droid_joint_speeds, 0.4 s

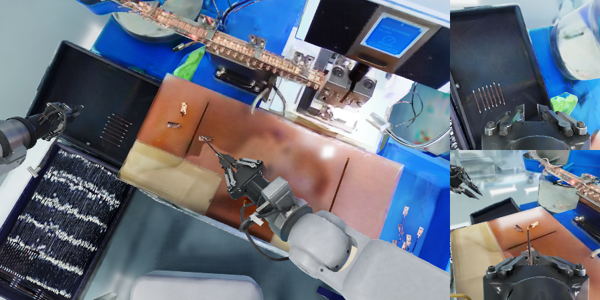R joints -133 -34 74 115 90 0 10, 533 -68 72, 60 59 -54, 71 -70 2, 3. L joints 29 -49 -10 -89 -131 23 -65, 646 293 8, 61 -20 -77, 57 -56 60, 21. Camera 348 -90 771, 27 1 -96, 5 -100 0

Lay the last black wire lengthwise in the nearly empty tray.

[-0.30, -0.41, 0.24, 0.06, 0.18, 0.36, 0.75, 1.00, 0.08, 0.10, -0.13, -0.48, -0.08, 0.13, 0.20, 0.75]
